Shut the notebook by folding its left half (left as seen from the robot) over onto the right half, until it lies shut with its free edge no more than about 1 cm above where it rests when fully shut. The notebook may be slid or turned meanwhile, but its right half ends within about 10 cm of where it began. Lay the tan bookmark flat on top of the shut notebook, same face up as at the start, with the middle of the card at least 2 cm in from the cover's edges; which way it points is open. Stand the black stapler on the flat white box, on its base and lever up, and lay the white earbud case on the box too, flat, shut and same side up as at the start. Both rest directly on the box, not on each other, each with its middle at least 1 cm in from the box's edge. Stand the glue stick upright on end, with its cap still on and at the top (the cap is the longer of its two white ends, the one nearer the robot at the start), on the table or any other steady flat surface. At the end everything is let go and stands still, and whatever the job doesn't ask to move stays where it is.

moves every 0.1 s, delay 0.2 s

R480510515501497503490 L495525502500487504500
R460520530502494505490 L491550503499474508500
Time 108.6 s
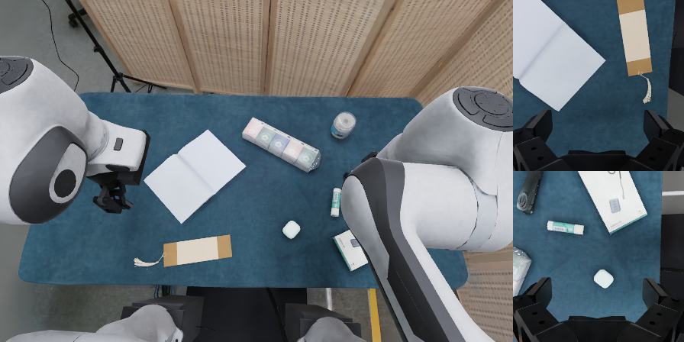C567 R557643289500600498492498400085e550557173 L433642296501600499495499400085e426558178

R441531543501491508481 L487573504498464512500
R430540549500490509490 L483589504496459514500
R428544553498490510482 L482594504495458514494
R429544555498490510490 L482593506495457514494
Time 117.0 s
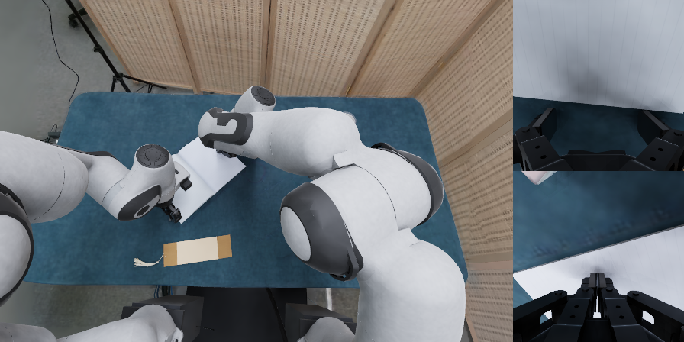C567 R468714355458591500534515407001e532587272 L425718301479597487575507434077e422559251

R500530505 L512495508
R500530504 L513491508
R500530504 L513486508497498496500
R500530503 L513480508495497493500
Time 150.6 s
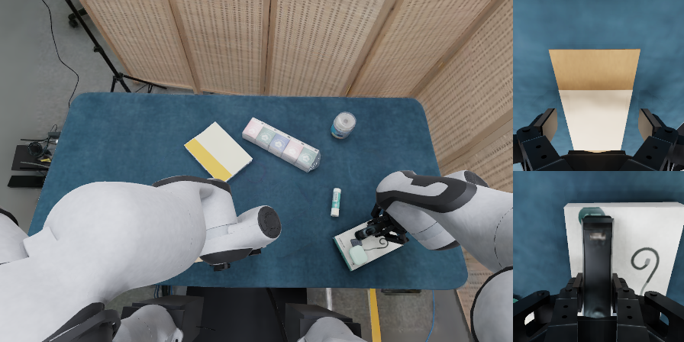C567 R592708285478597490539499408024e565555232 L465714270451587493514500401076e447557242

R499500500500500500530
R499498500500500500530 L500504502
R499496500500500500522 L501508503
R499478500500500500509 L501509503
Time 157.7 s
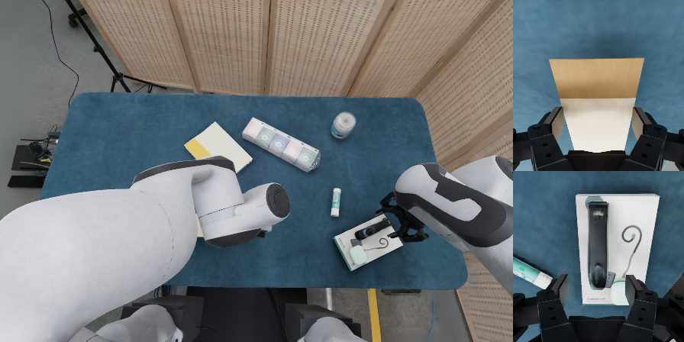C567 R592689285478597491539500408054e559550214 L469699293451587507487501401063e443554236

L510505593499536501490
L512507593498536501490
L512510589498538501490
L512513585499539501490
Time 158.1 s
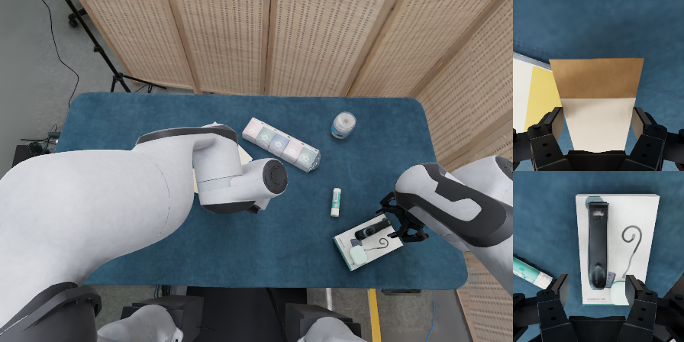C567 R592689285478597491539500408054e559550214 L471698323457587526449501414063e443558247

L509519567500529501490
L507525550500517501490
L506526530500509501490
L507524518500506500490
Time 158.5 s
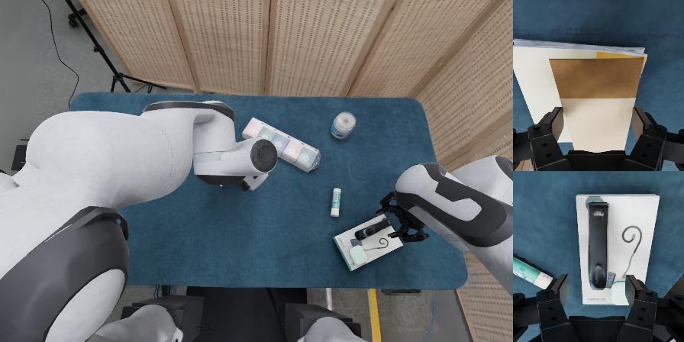C567 R592689285478597491539500408054e559550214 L473703341465587535430500428063e444564257

L506518511500505500490
L504511508501504500490
L503505508502503500490
L503502508503503500490
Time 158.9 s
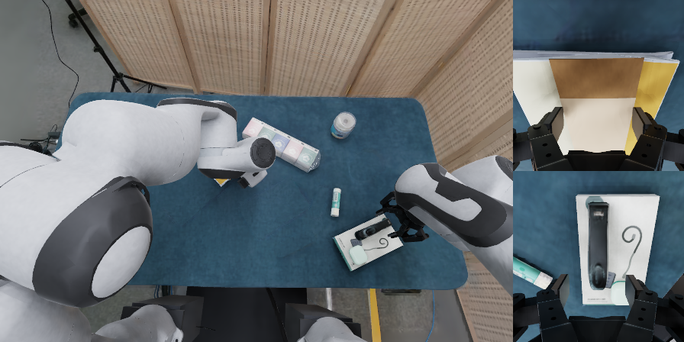C567 R592689285478597491539500408054e559550214 L474711343465587534428498431063e446569264

L503499507503503500490
L503498506503503499490
L503498506502503499490
L503497505502503499490
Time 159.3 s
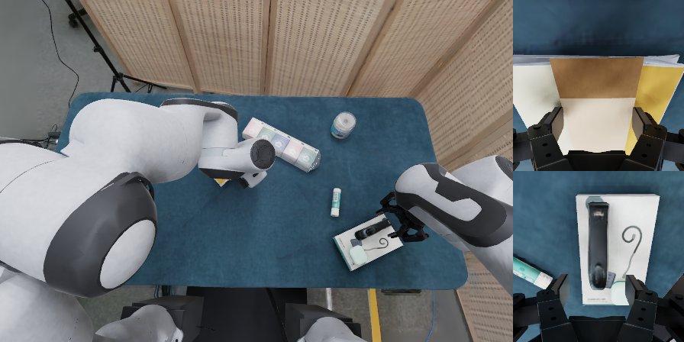C567 R592689285478597491539500408054e559550214 L474712344465587534428498431063e446570265

L503497505502502500490
L503497504
L503498503
L502498502
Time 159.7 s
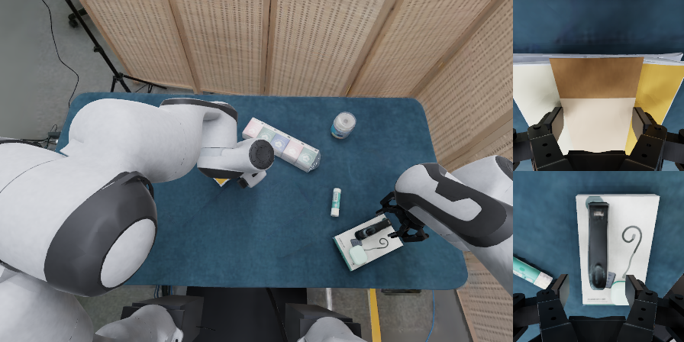C567 R592689285478597491539500408054e559550214 L474712345466587536427499432063e446570265

hold
hold
hold
hold
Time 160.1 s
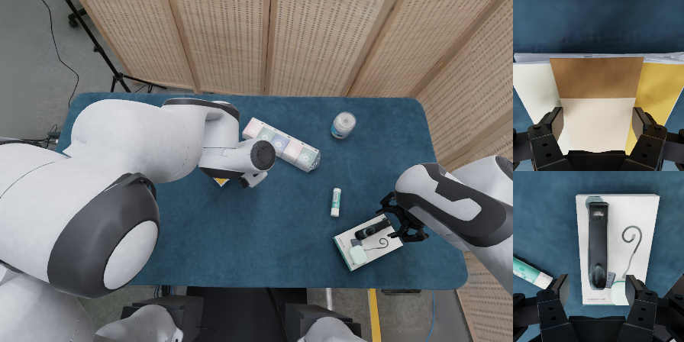C567 R592689285478597491539500408054e559550214 L475711345466587537426500432063e446570265

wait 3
R510488501500501500500 L500500499500500500521
R521477502 L500500500500500500521
R547480504499507500500 L500498500500500500521
R568488504499511500500 L500496500500500500513
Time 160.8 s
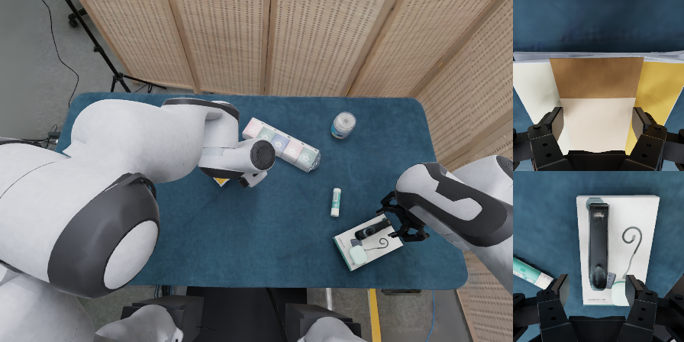C567 R595687287478597491538500408054e560551215 L474711345466587537426500432078e446570265

R584500504499514501500 L504478498
R591511503498513501500 L508461496
R580516505498511502500 L531457485499508500500
R567517508498510502500 L551456474497517500500
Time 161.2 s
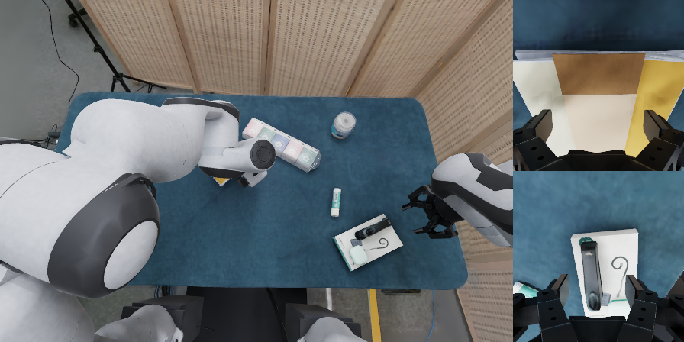C567 R615684287479598495527501404054e564552219 L475710346467587537427501432085e447569263

R539512510499506503500 L566468462496522501492
R518505509500504503500 L571480454495524501492
R503499507501502503500 L571489452494524502488
R497494505502501503500 L569494454494523502495
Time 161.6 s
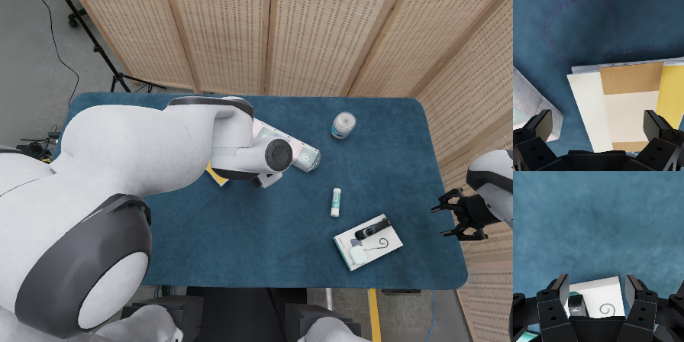C567 R632689288479597493520498402054e572555229 L495700341476587542415502447077e448566258

R495492504502501503500 L569495458494523501492
R495492504502501502500 L570496462494523501500
R496493503 L573497465494524501493
R496495501 L576500467494524500500
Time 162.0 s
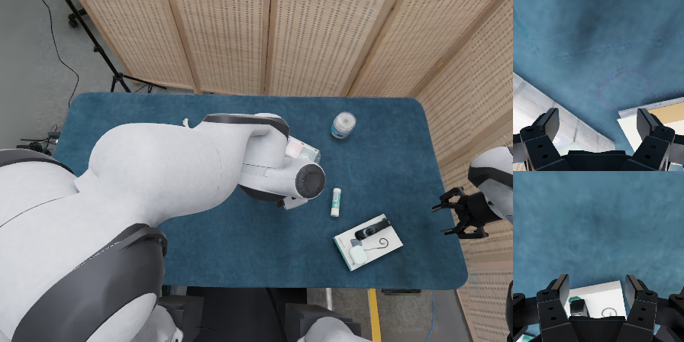C567 R633689289477597494519498402054e573556231 L517699328486589544405500469069e454566255

R496496500 L578503468494524500492
R497497499 L579504468493524500495
R498498498 L581505468493525500491
R498500498 L581506468493526500495
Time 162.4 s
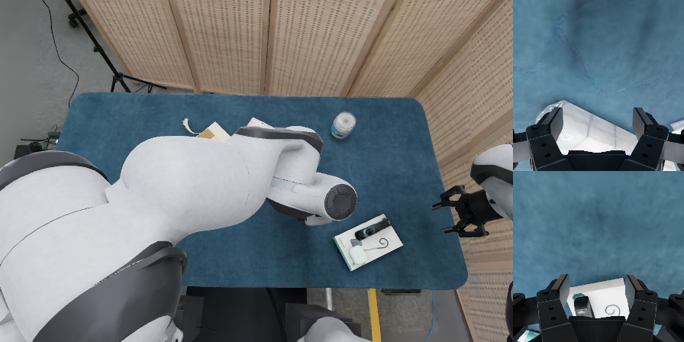C567 R632688290477597495519499402054e573556231 L540698318497590544400500494061e459569255

R498501498 L571510473494522501494
R498502498 L561515477494517501500
R498502498 L539520486495510501500
R499501498 L521523494496505501500
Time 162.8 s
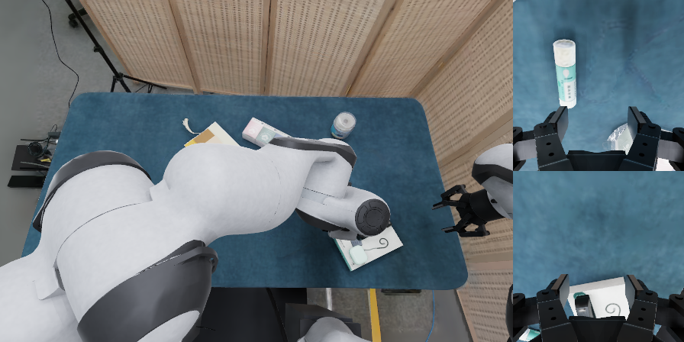C567 R632688289476597495519499402054e573556231 L563700308508591540402501519055e466575259

L508517499497502502500
L502508503
L502501504
L502496504
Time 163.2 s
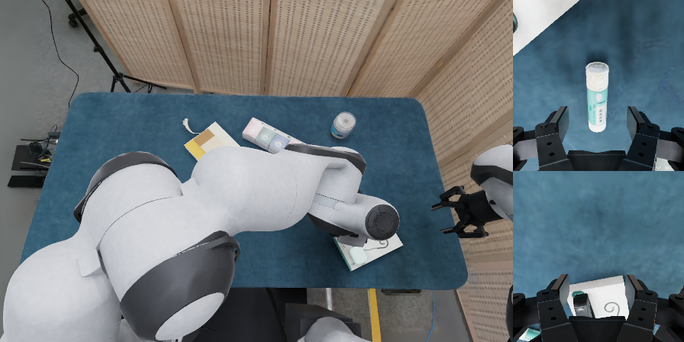C567 R631688289476597495519499402054e573556230 L566706306508593536402501520055e470580261

L501495503
L501496503
L500496501
L500497500
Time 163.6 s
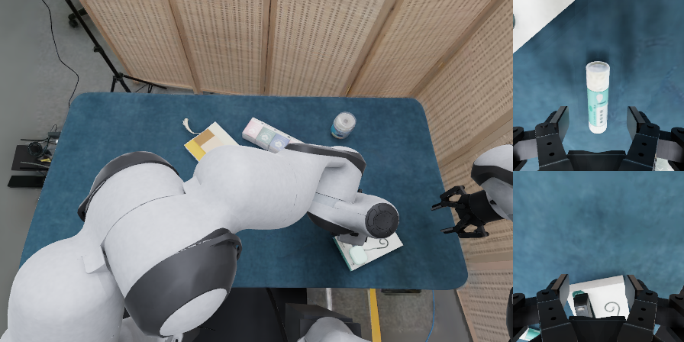C567 R631688289476597495519499402054e572556230 L567706307508593537402500521055e470580262

L500498498
L499499497
L499499497
L499499497
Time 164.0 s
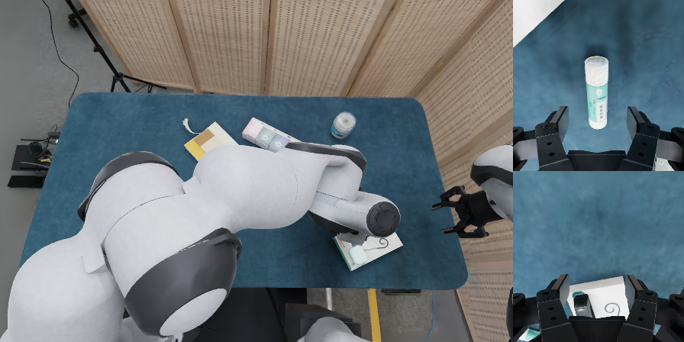C567 R632688289477597495519500402054e572556230 L567705307508592537402500522055e470580262

L499499498
hold
hold
hold
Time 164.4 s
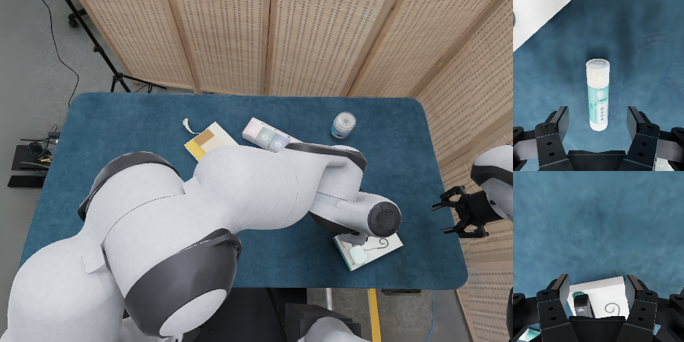C567 R632688289477597495519500402054e572556230 L567705307508593537402500521055e470580262

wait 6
L499512500
L499524501500499499500
L499528501
L501531501
L504525501
L507518501
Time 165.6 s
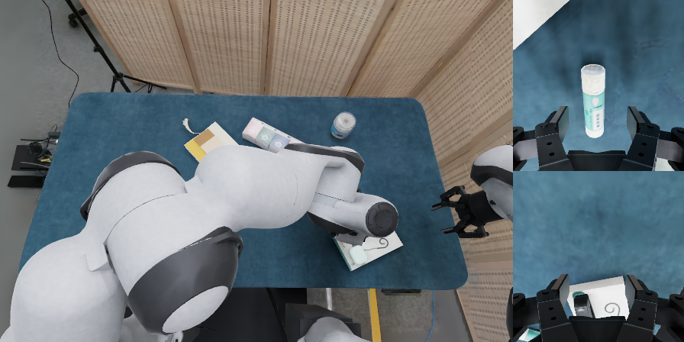C567 R632688289477597495519500402054e572556230 L565709306506593535402498521055e471581262

L509511502502500498500
L510507503503500498500
L510506503
L508505502
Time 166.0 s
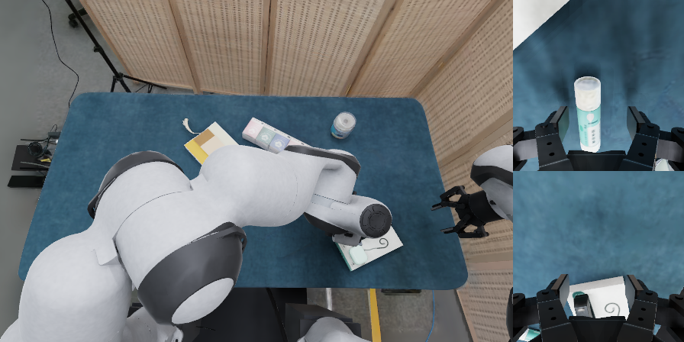C567 R632688289477597495519500402054e572556230 L565712306506593536402499521055e472583263

L505504502500500499460
L501502502500500499460
L499500502500500499460
L498499501500500500460
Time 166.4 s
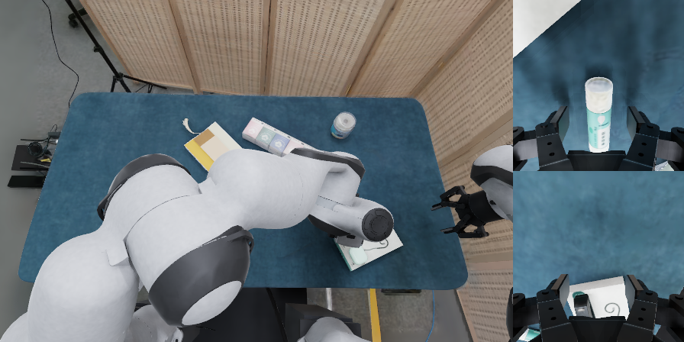C567 R632688289477597495519500402054e572556230 L567714306508593537402500521040e474585263

L498499500499500500476
L498499499499500500478
L498499499499500500478
L498499499499500500478
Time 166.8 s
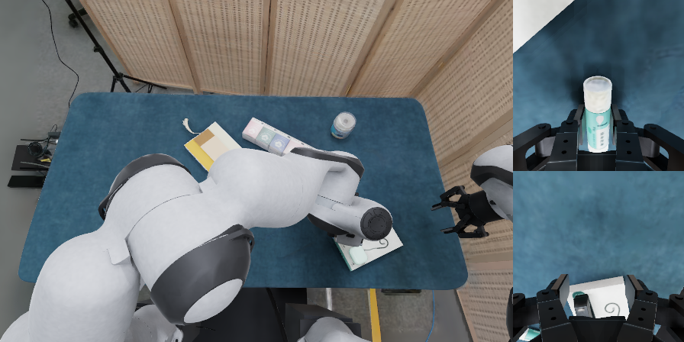C567 R632688289477597495519500402054e572556230 L567714307508593537402500520022e473585263

L498494499
L498489499
L498482499
L499475498
L498473498
L496473497
L494479496
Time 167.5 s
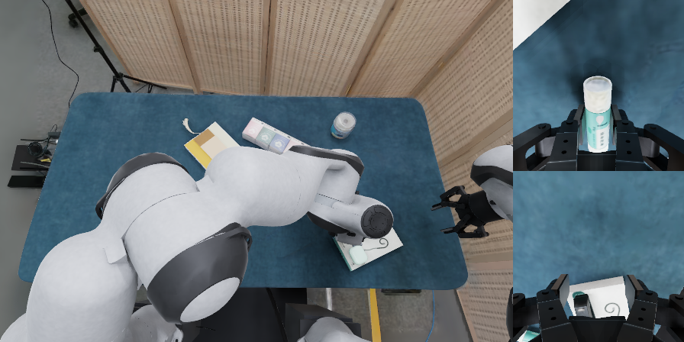C567 R632688289477597495519500402054e572556230 L568711308510592537402502520022e473584263

L491486495500500503490
L490491493499500503490
L489493493499500504490
L490493493499500503490
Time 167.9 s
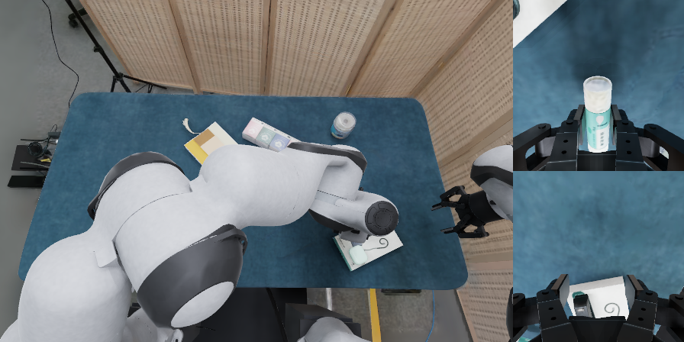C567 R632688289477597495519499402054e572556230 L569707309510592538402503520022e472583263

L490493493499500503490
L492493494
L493494496
L496495498
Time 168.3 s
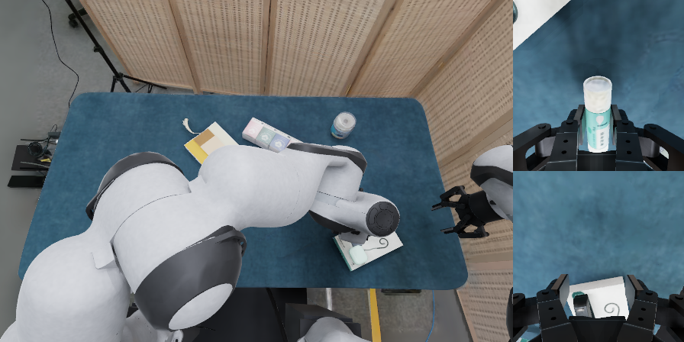C567 R632688289477597495519499402054e572556230 L568707307508593537402501520022e471582262

L498498500
hold
L501502501
L502503500
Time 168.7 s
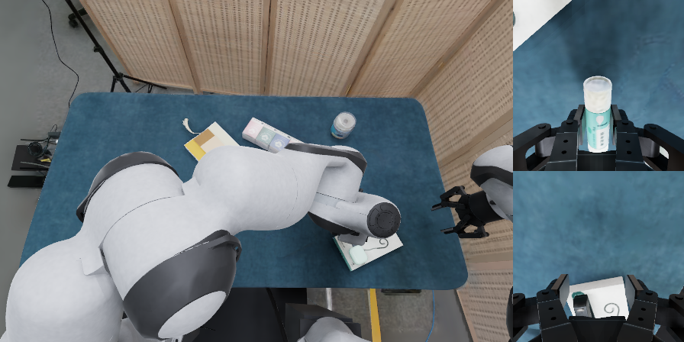C567 R632688289477597495519499402054e573556230 L566705307508593537402500520022e470580261

L502502500
L502502500
L502502500
L502502500
L502502500
L502502500
L502502500
L502502500
L502502500
L502502500
L503502500
L503502500
L503501501
L503500501
L503500502
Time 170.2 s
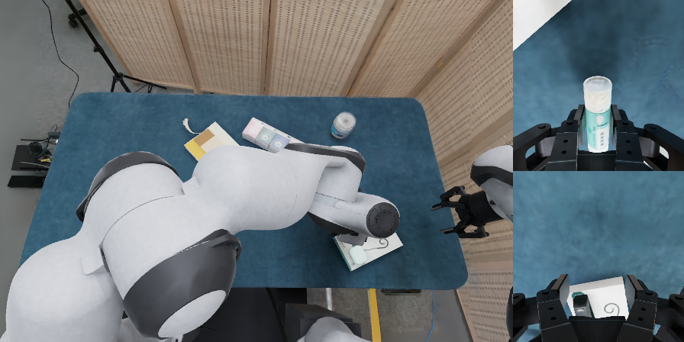C567 R632688289477597495519499402054e573556230 L566706306507593537402500520022e470580262

L502497502490496497490
L502496502480492495490
L500494504473489493490
L498493509470488492490
L496494509468487492490
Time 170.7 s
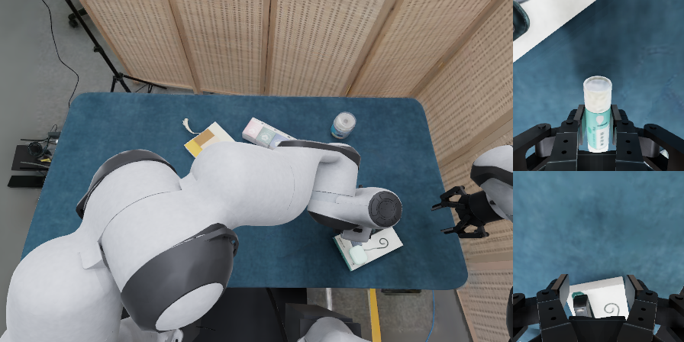C567 R632688289477597495519499402054e573556230 L568704305509597522401506513022e467581265

L498495506466486492490
L500495502465486492490
L503495499463486492490
L504495498463486492490
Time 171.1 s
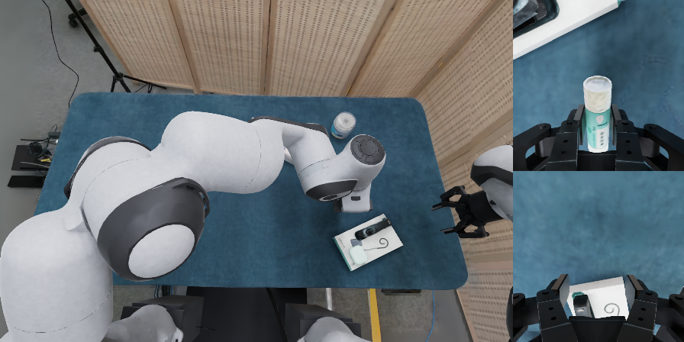C567 R632688289477597495519499402054e573556230 L566701308516598491401516494022e458586275

L505494498462486491490
L506494498462486491490
L506493499462486490490e482546526
L506492499462486490490e484547523
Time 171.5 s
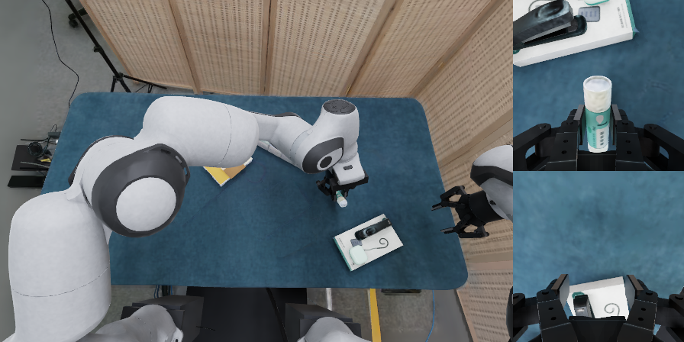C567 R632688289477597495519499402054e573556230 L565699309528587459406517471022e450597284

L505491499462486490490
L505490498462486490490
L505489498462486490490
L504492498468489492490
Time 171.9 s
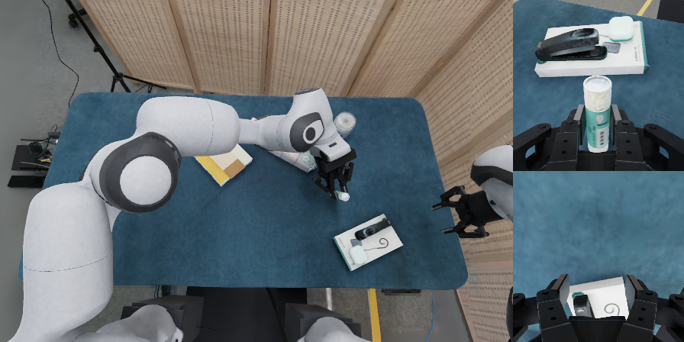C567 R632688289477597495519499402054e573556230 L566697310544563437414511451022e445609291

L504495497474491494490
L504498496483495497490
L505499494490498499490
L505500493495500501490
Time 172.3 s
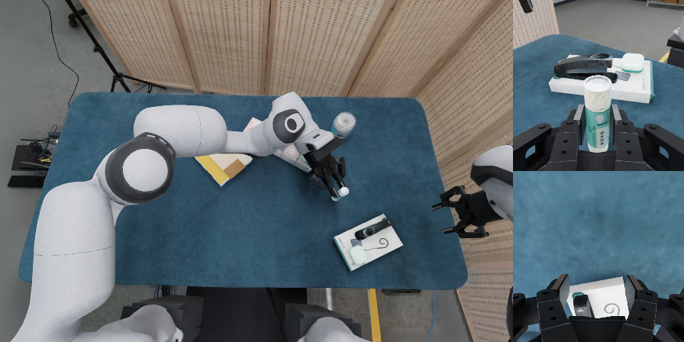C567 R632688289477597495519499402054e573556230 L566697312557540428421503439022e441620294

L504501493497501501490
L503502493498502502490
L503504494498502502490
L503506494498502502490
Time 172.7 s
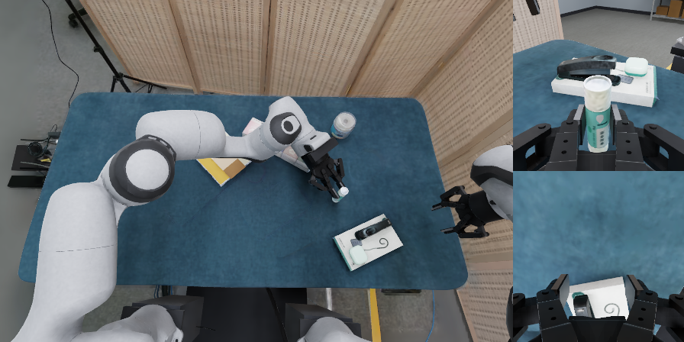C567 R632688289477597495519499402054e573556230 L566699311558538428422502438022e440624294

L503507493498502502490
L503508493499502502490
L502508493499503502490
L502507493500503502490
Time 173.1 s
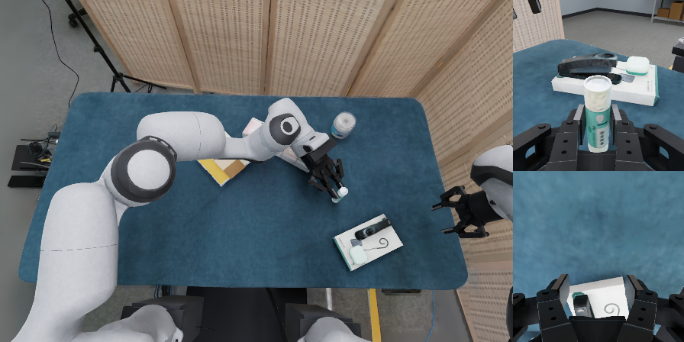C567 R632688289477597495519499402054e573556230 L566700312559536428422501437022e440625295

L502507493500503502490
L502507493501503502490
L502507494501503502490
L501506494501503502490
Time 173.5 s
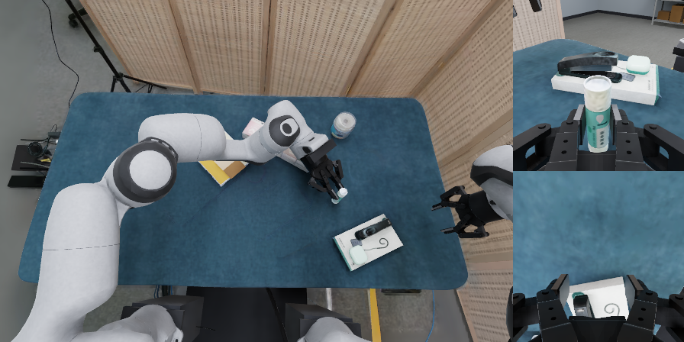C567 R632688289477597495519499402054e573556230 L566702311559535428423501437022e440627295

L501505494501503502490
L501504494501504502490
L501504494502504502490
L501504494502504502490
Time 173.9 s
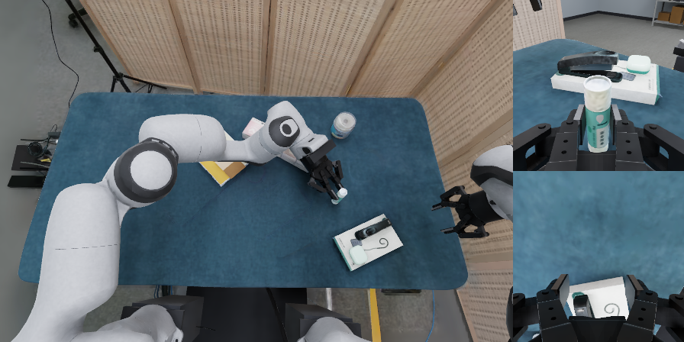C567 R632688289477597495519499402054e573556230 L566702311559535428423501437022e441627295

L501504495502503502490
L500503496502503502490
L498502498
L497500500
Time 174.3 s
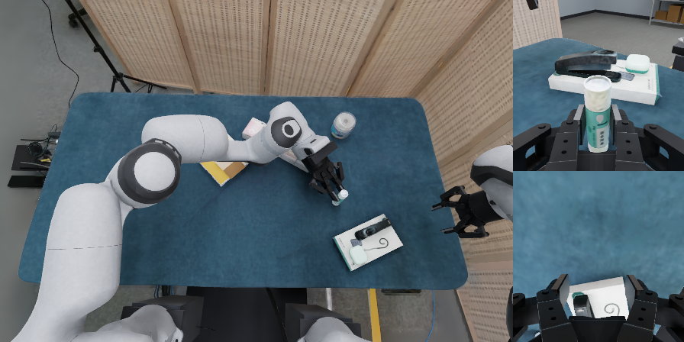C567 R632688289477597495519499402054e573556230 L567703310557536427421501439022e442627294

L497499501
L498499501
L498499500
L498499499
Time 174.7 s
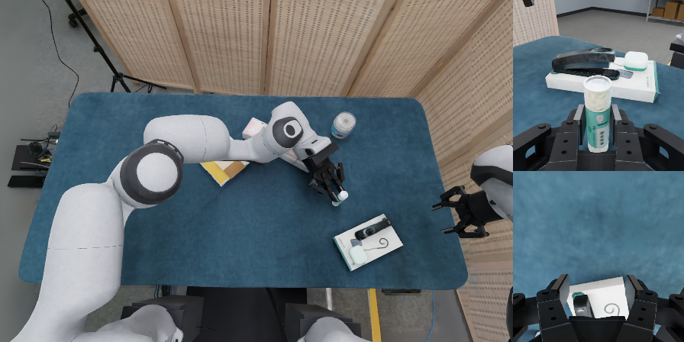C567 R632688289477597495519499402054e573556230 L567703310557537426420501439022e443627294

L498499499
L499499499
L499499499
L499499499
L499499499
L499499499
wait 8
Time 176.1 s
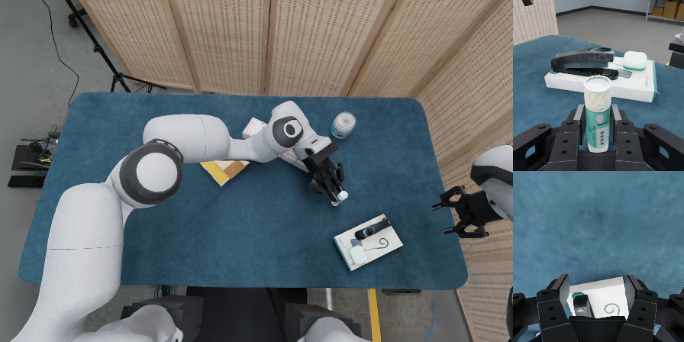C567 R632688289477597495519499402054e573556230 L567703310556538426420500440022e443627294

hold
L500499501500499500540
L500499501500499500540
L500499501500499500540
L500500501500499500533
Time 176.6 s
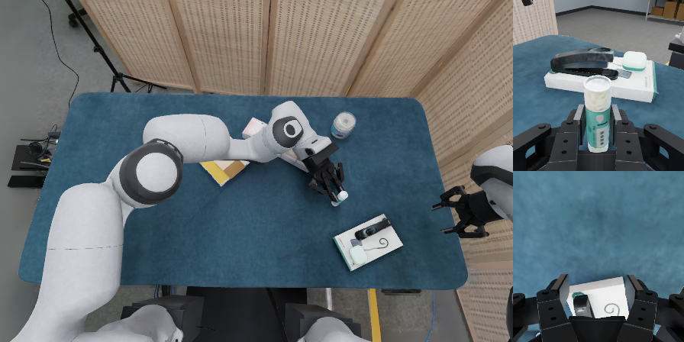C567 R632688289477597495519499402054e573556230 L567703310556538426420500440031e443627294

L499499502500499500520
L499498502499499500508
L495491507
L492484511
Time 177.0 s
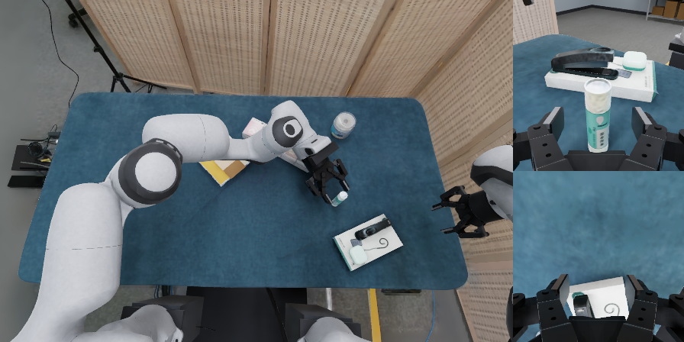C567 R632688289477597495519499402054e573556230 L566703310556538426421500439064e442626294

L486473518
L481463524
L485451519
L492442512
